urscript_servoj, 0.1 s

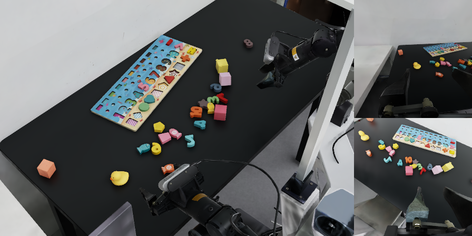R joints 21 43 -17 0 27 -8, 197 -219 141, 59 24 -77, 45 -89 8, 53. L joints -7 -1 3 -3 19 2, 175 270 170, 94 -15 -31, -16 -99 -1, 100. Camera -267 723 1117, 43 -50 -75, -77 -64 -1
servoj([0.3702, 0.7582, -0.3053, -0.0061, 0.4657, -0.1471]) # right
rq_move(120) # right
servoj([-0.1292, -0.0242, 0.0450, -0.0591, 0.3388, 0.0394]) # left
rq_move(0) # left

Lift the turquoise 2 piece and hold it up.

servoj([0.5807, 1.1674, -0.5370, -0.0047, 0.4787, -0.1299]) # right
rq_move(123) # right
